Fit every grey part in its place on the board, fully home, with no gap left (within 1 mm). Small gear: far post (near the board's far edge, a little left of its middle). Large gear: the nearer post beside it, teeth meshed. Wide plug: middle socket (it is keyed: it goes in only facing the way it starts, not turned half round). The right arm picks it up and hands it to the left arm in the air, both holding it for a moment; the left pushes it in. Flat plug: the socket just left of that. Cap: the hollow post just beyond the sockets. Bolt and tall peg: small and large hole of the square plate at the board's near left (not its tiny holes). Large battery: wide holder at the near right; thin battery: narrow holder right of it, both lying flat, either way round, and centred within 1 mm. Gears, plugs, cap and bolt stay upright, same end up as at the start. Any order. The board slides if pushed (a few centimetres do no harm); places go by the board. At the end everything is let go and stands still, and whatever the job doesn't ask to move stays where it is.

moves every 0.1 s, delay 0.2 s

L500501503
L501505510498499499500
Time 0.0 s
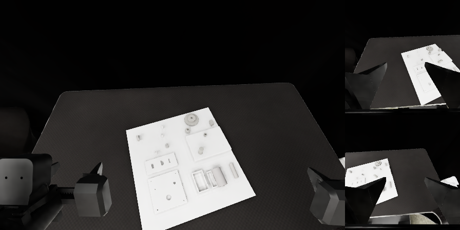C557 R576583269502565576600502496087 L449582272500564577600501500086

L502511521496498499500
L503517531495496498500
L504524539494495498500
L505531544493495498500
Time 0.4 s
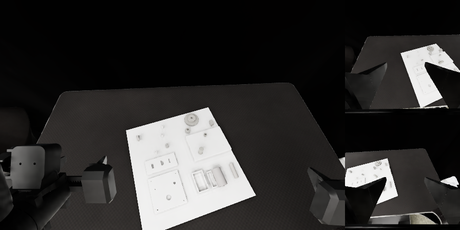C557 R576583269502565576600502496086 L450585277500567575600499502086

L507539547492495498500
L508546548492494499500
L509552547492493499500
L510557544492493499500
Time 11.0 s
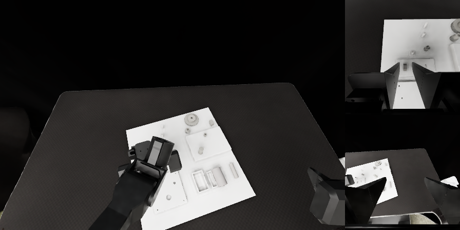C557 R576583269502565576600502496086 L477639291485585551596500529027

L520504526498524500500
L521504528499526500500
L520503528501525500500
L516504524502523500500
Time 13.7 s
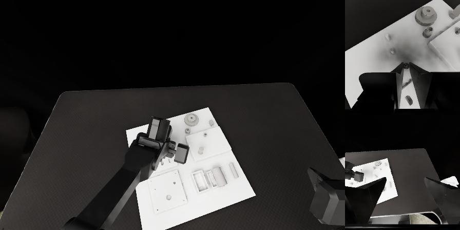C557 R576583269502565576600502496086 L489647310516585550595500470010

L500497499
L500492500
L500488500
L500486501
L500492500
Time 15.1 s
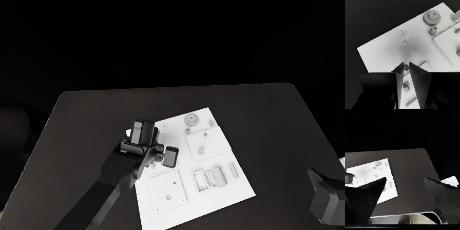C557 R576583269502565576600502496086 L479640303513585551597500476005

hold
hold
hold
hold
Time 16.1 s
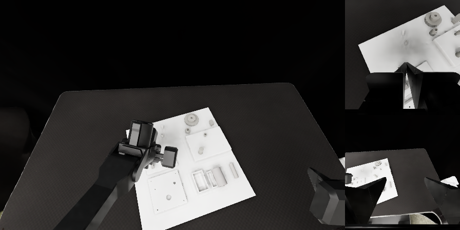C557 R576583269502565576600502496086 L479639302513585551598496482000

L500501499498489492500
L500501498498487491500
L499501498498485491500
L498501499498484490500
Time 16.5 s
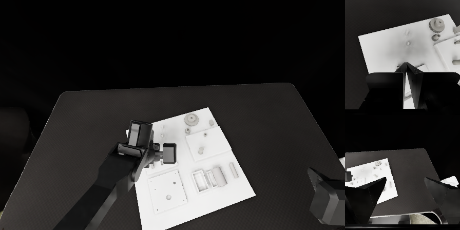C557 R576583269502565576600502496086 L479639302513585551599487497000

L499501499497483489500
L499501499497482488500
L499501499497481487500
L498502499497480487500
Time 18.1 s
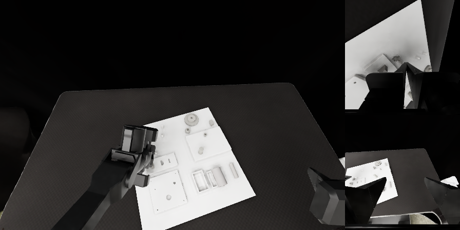C557 R576583269502565576600502496086 L477641300516584553514445583000

L498501499496478484500
L498502498496478484500
L498501499496478484500
L499501499495479485500
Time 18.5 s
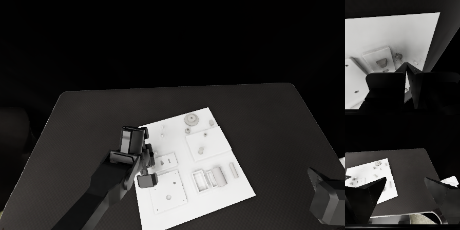C557 R576583269502565576600502496086 L477641300517583553475452584000

L498501499495479486500
L498501499496480486500
L498501498496481486500
L499501499497482487500
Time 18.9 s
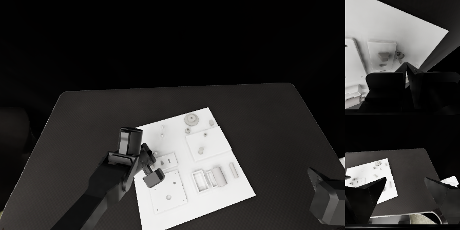C557 R576583269502565576600502496086 L476641300518583553443465574000

L499501499496483488500
L499501499497484489500
L499500499497485490500
L499501499497486490500
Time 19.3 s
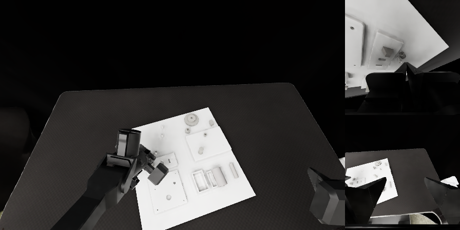C557 R576583269502565576600502496086 L476641300519582554422480559000

L499501499497488491500
L499501499498489492500
L499500499498491493500
L499501499498492495500
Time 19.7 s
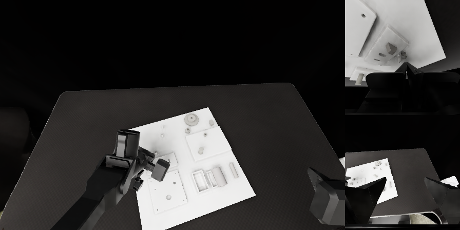C557 R576583269502565576600502496086 L475641299519582554410493543000

L500499500499494496500
L500500500499495497500
L500500499499498498500
hold
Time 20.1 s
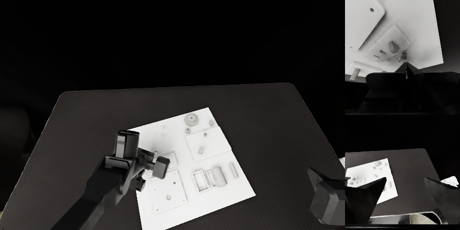C557 R576583269502565576600502496086 L475641299520582554406500534000

hold
hold
hold
hold
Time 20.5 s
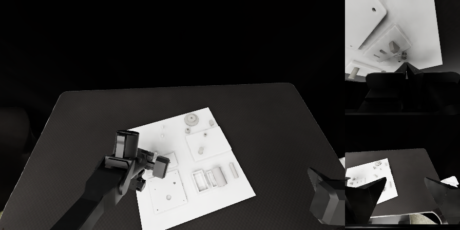C557 R576583269502565576600502496086 L475641299520582554405501532000

L501504501501500500520
L503508502501501501520
L502511501501501500516
L501511500
L500510499
L500509499
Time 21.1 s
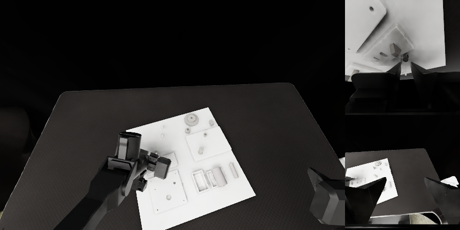C557 R576583269502565576600502496086 L476644299520581555406501534020

L500507500
L500504500
L500503500
L501502500
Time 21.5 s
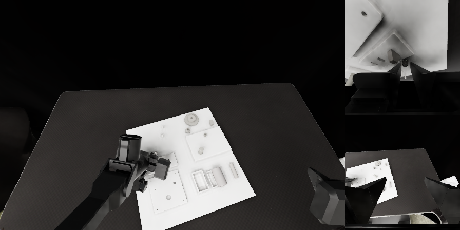C557 R576583269502565576600502496086 L475647299520581555406501533019

L500502499499500500480
L500502499499500500480
L500500500500500500490
L500500500500500500490
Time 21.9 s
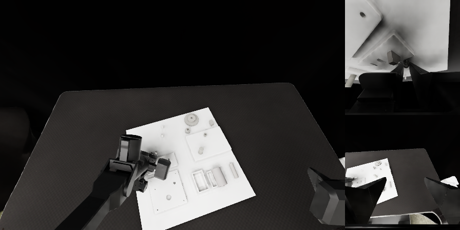C557 R576583269502565576600502496086 L475648299520581555406501533010

L500501500500500500490
L500497500
L500492499
L500487500
L500485500
L500484500
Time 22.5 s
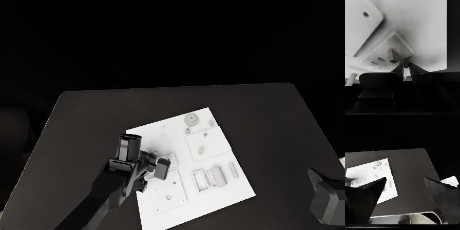C557 R576583269502565576600502496086 L475646299520581555406501533010

L500484501
L500490501
L501496500
hold
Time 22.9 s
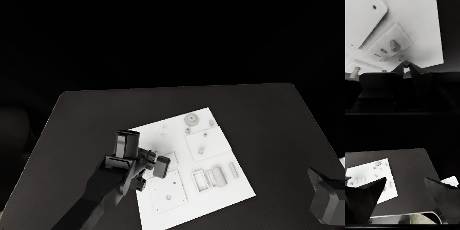C557 R576583269502565576600502496086 L475641299520581555406501533010

hold
L500500500505519514490
L500499500509538527490
L500500500511548534490
L500499501511548533490
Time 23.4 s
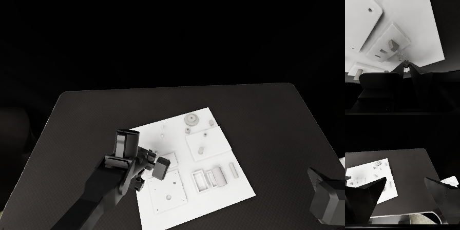C557 R576583269502565576600502496086 L476640299520581555413489548010

L500500500512548534490
L500500500512548534490
L500500500511548533490
L500500500511548533490
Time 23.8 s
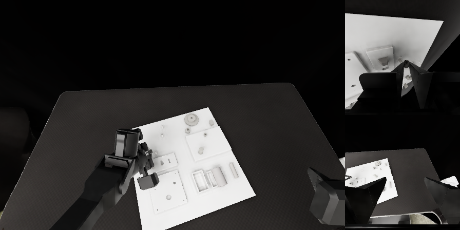C557 R576583269502565576600502496086 L475640299519582554475451583010

L500500500512548533490
L500500500512548534490
L501500500511548534490
L500500500511548534490
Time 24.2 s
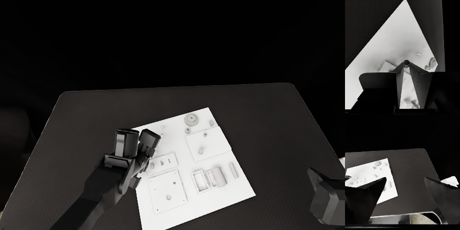C557 R576583269502565576600502496086 L475640299519582555553445564010

L500500500511548534490
L500501500512548533490
L501500501513529522490
L503500500513510509490
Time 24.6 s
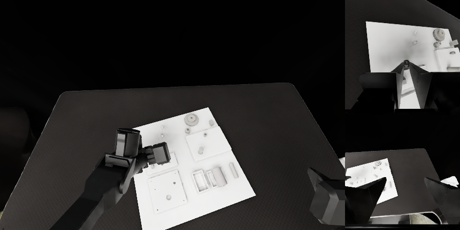C557 R576583269502565576600502496086 L475640299519582555597475504010

L504500500508499501490
L503500501508500501490
L503499502510501502490
L503500501509501502490
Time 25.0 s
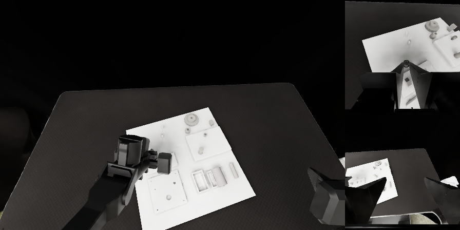C557 R576583269502565576600502496086 L476640299518575563598490484010

L504500502509501501490
L504500502510501501490
L503501501510501501490
L503502501509502502490
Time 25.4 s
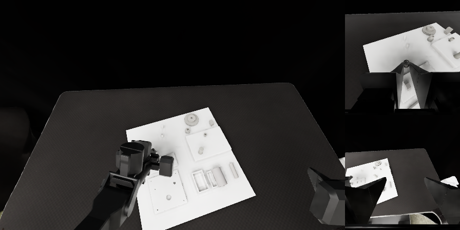C557 R576583269502565576600502496086 L477640300517567572598494482010

L504503501509502502490
L503503501509501501490
L503502501506501501490
hold
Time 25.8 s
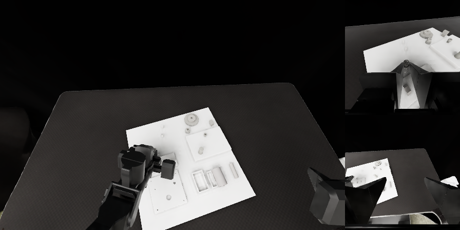C557 R576583269502565576600502496086 L479641301518557580598499479010

hold
hold
hold
hold
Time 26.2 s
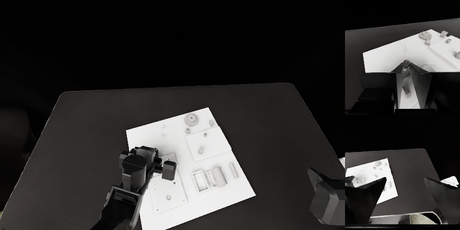C557 R576583269502565576600502496086 L479641301518554582598500478010

L499502500
L498503500
L498505499499499500490
L499504499
L500504500
L500504500
L500504499
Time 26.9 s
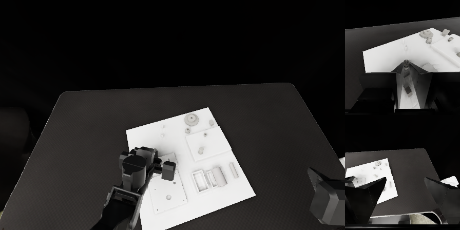C557 R576583269502565576600502496086 L479643301517554582598501479010

L501503500
L500504500
L500504500
L501505500
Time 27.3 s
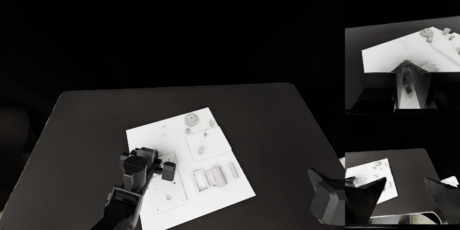C557 R576583269502565576600502496086 L479644301517554582598501479010

L500504499
L500502500
hold
hold
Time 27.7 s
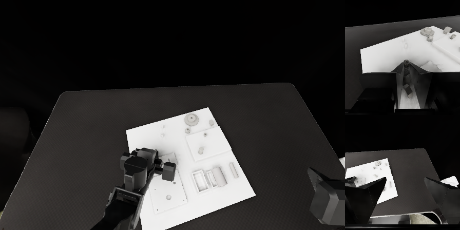C557 R576583269502565576600502496086 L479645301517554582598501479010

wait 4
L500500499500500500514
L500499500500500500510
L500499500500500500509
hold
L500493500
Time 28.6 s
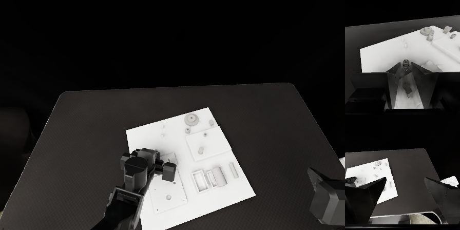C557 R576583269502565576600502496086 L479646301517555582598501479021

L500487500
L500484500
L500486500
L500489500500501500528
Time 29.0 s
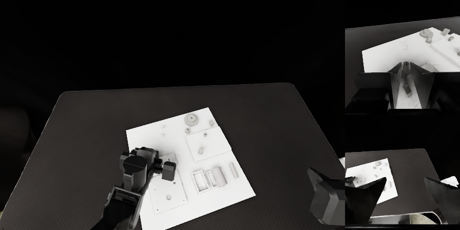C557 R576583269502565576600502496086 L479642301517554582598501479018

L500492500500500500528
L500495500500500500516
L500498500
hold
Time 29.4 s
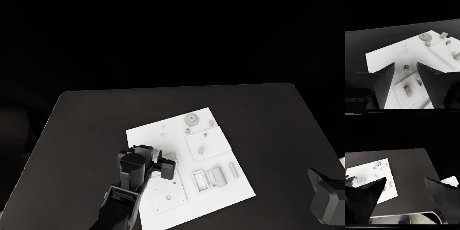C557 R576583269502565576600502496086 L479639301517555582598500479049

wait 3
L501499502
L504500506
L507499513499501500500
L512498519499502500500
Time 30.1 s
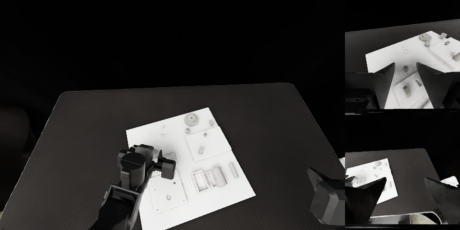C557 R576583269502565576600502496086 L479638302517554582598500479048

L515497524499503500500
L518498528499503501500
L521498530498503501500
L524498532498503501500
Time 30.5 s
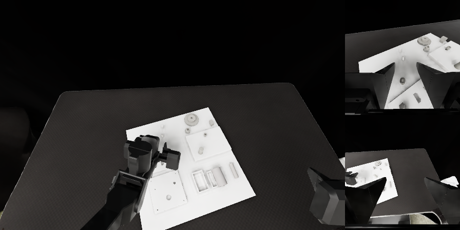C557 R576583269502565576600502496086 L484638310519556581597500476048

L526500532498503500500
L526501532498503500500
L527501530498504501500
L527501528498504501500
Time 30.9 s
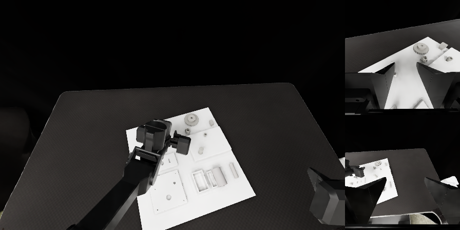C557 R576583269502565576600502496086 L493638322522558578596501472048

L527503525498504501500
L525504522498503501500
L524504519498503500500
L521506516498503501500
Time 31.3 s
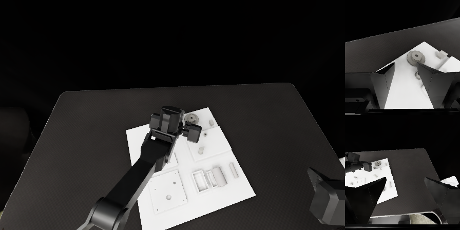C557 R576583269502565576600502496086 L504639333526561575595501467048

L520505513499503501500
L517504509499503501500
L513504507
L509504505499502500500
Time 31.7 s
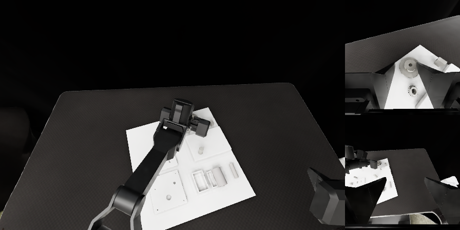C557 R576583269502565576600502496086 L513641339528562573593501463048

L505503503
L501502501
hold
hold
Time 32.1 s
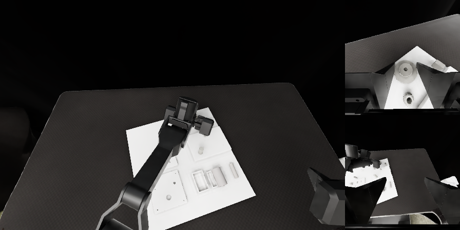C557 R576583269502565576600502496086 L516642341530563572592500461048

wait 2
L499506500
L500510499
L500508499
L499505500
L500505500
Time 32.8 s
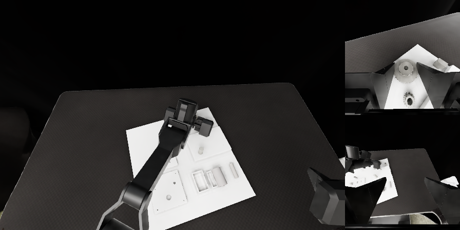C557 R576583269502565576600502496086 L516644341530563571592500461048

L500504501500500500490
L500503500500500500490
L500500500500500500461
L500501500500500500463
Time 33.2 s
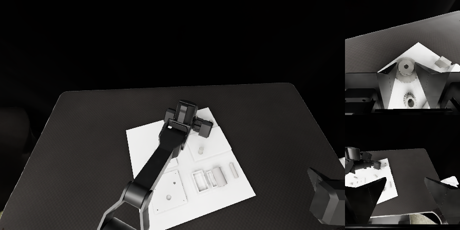C557 R576583269502565576600502496086 L516646341530563571592500461038

L500500500500500500471
L500500500500500500471
L500500500500500500471
L500496500
L500492500
L500488500
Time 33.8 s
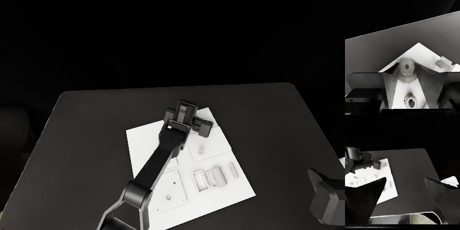C557 R576583269502565576600502496086 L516646341530563572592500461029

L500484500
L500482500
L500484500
L500490501
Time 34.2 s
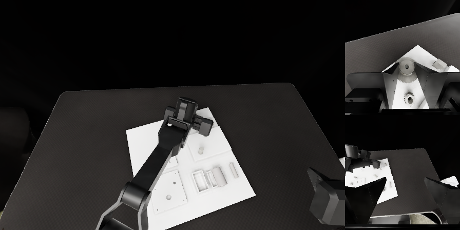C557 R576583269502565576600502496086 L516642341530564571592500461029

L500497501
hold
hold
hold
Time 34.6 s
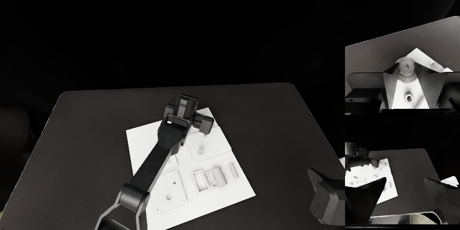C557 R576583269502565576600502496086 L516639341530563571592500461029

hold
L501498500
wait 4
L498500499
L492500498500499500490
L484499495500497500490
L475499493500496500490
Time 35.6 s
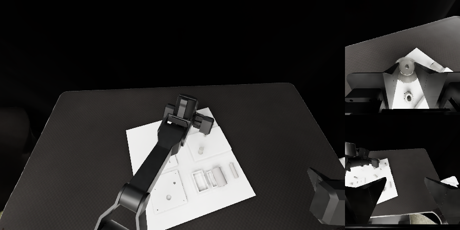C557 R576583269502565576600502496086 L515639340530563571592500461029

L470499489500496500490
L466500484500495500490
L464501480500495500490
L463502477499495500490
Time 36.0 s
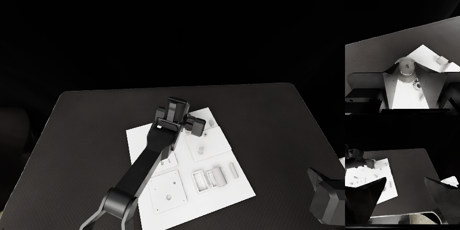C557 R576583269502565576600502496086 L505638337526563573594501466029

L465503476499495500490
L469502475500496500490
L473503478500496500490
L480503481
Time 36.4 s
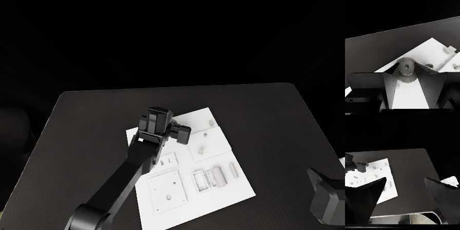C557 R576583269502565576600502496086 L491638328521563574596501472029

L488502488
L495501495
hold
hold
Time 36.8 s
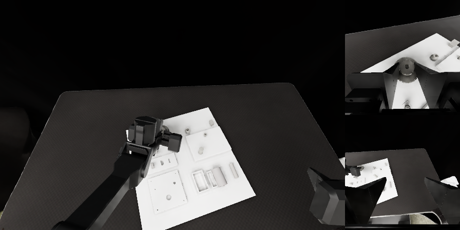C557 R576583269502565576600502496086 L484639322519563575597501475029

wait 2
L500503500
L500505499500499499490
L500507499
L500506500
L499504500
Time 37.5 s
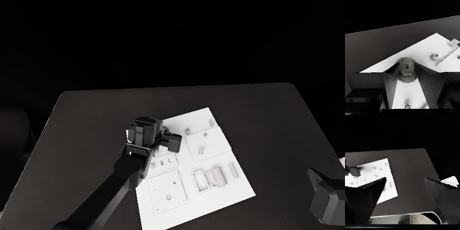C557 R576583269502565576600502496086 L484639321519563575597500475029

L500504499
L500505499
L500506499
L500506499
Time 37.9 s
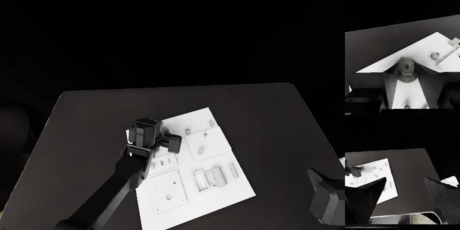C557 R576583269502565576600502496086 L484641321519563575597500476029

L500506499
L500505500
L500506500
L500506499
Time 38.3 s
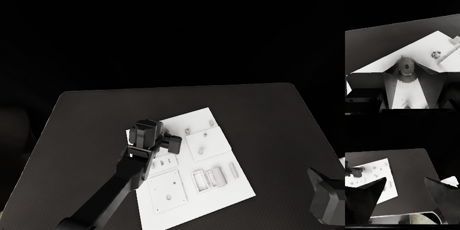C557 R576583269502565576600502496086 L484642321519563575597500476029

L500505499
L500506500
L500506499
L500506499
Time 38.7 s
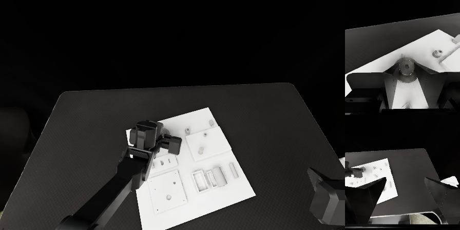C557 R576583269502565576600502496086 L484644321519563575597500476029

L500505500
L500503500
hold
hold
